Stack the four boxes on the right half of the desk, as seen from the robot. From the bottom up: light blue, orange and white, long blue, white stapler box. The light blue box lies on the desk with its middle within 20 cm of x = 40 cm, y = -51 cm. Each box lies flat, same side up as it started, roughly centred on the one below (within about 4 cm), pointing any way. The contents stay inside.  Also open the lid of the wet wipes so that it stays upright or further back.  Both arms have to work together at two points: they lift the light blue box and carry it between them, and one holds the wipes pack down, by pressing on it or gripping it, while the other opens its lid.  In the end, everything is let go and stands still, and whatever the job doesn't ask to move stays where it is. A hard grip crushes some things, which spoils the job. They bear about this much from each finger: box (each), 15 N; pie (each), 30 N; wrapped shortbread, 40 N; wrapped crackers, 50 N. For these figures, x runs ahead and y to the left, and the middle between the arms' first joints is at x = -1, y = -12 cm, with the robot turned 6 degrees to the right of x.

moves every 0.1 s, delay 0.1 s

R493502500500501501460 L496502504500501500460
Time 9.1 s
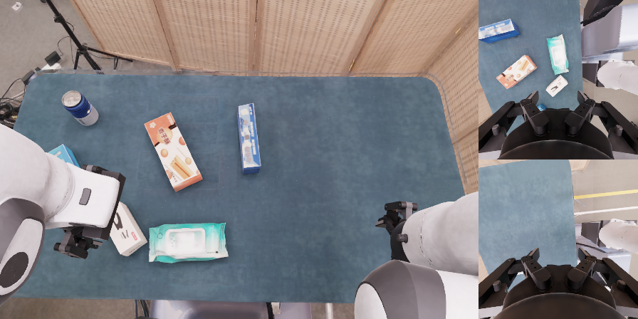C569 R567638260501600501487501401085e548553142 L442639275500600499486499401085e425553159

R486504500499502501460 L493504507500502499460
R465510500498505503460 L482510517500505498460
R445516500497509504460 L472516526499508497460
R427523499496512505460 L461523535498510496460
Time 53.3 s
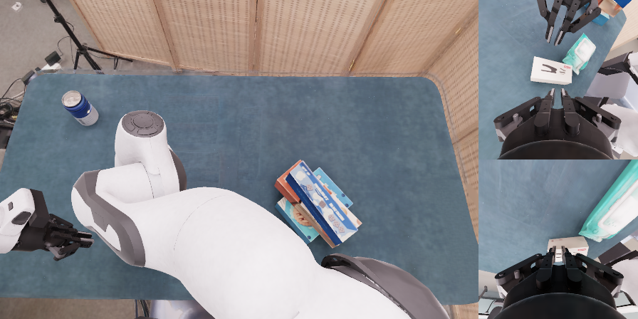C569 R434689294466592481549500413014e524571231 L411689270553585497558462428014e375571172

R503500498
R503501498
R503501498
R502501498
R502500499
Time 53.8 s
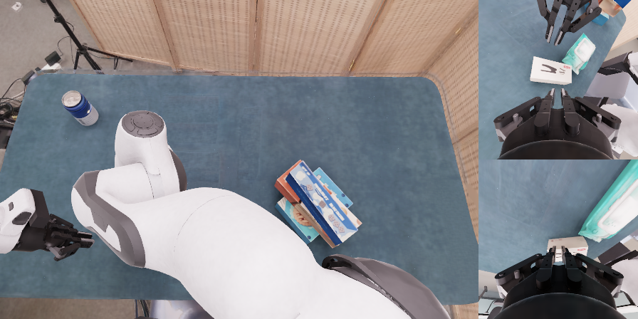C569 R434689293466592481549499413014e524571230 L411689270553585497558462428014e375571172

hold
hold
hold
hold
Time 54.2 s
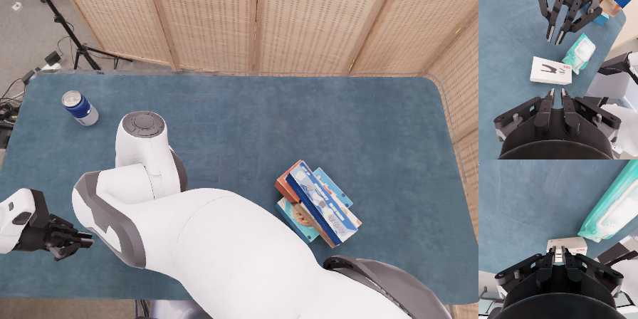C569 R435689293466592480549499413014e524571230 L411689270553585497558462428014e374571172

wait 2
R499504500 L499504501
R499508500 L499508501
R499519502500499500500 L499519502
R498529503 L500530503
R495539505 L501539505499499500500
R493546505501498501500 L501543506
R489544503501497501500 L500539508
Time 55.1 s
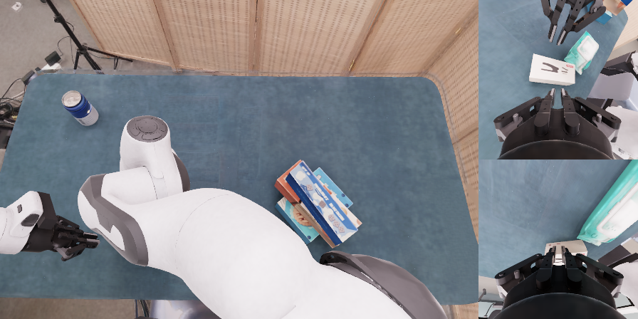C569 R436695293467592480548498412014e523573232 L412696270554584498558461428014e371573176

R486539502502497502500 L499534510
R482528500502498502500 L501525513
R479520498502498502500 L503518515
R477512496501498502500 L505512517
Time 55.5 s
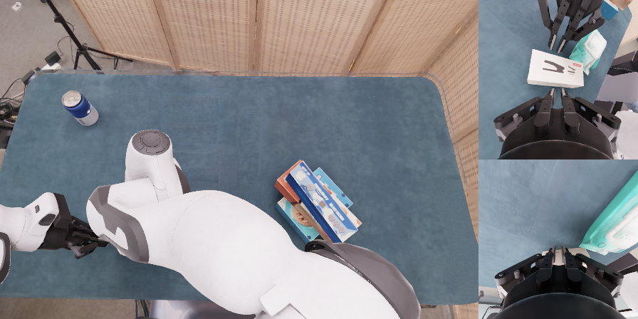C569 R435704290468593480549498413014e521577234 L415704272554584497557461428014e367575185

R477508495 L506508517
R480504498 L504505515
R481502499 L503502514
R482494498 L504493512
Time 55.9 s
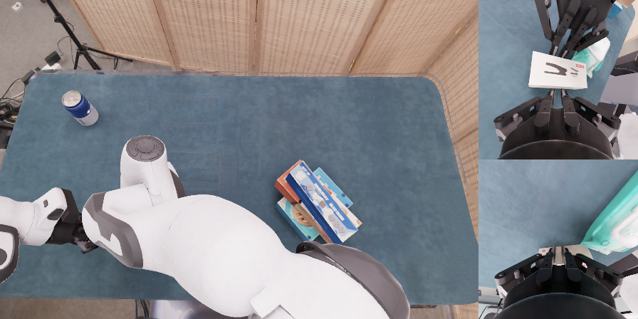C569 R433705289468593480550499414014e519578234 L416705274553585496557461428014e367575190

R482486496 L503484510
R482474495 L504472509
R483463493 L504462506
R485457490 L505458503499497499500
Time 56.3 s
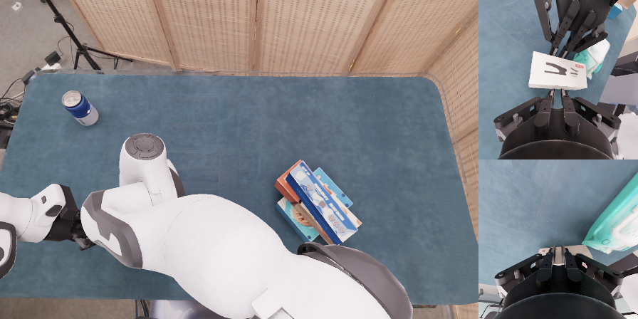C569 R432703290468593482550501413014e520577233 L416702276552586496557462427014e368574188

R487456488 L507459500499497498500
R489464487 L508468498498497498500
R490473486 L509476498498497497500
R491485486 L510485499498498497500
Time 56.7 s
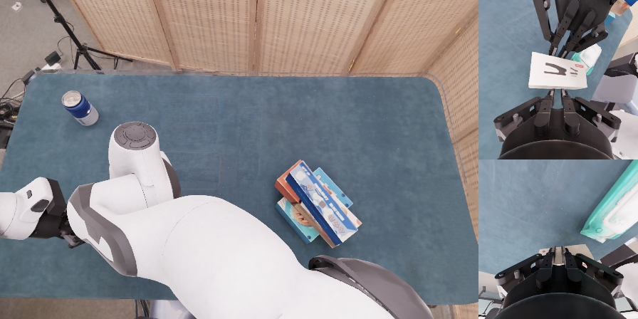C569 R431692291467593483550502413014e521572230 L415691277550586497558464427014e371571181

R491493486 L510491500498498497500
R491497486 L509494501499498497500
R491498487 L509494502499497497500
R491498488 L509494502499497497500
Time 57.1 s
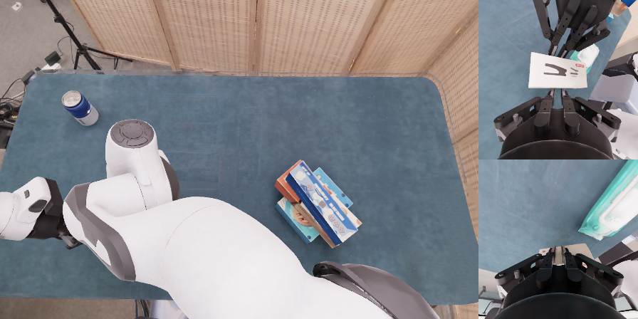C569 R431689291467593483550501413014e522570229 L415690276550587497558464427014e372571179

R490497489 L508494503499497497500
R490497489 L508494503499497497500
R490497489 L509495504499497497500
R490497490 L509495504499498497500
R495494490 L513492504499498497500
R499492491 L517490505499498497500
R514486492 L532483506499498497500
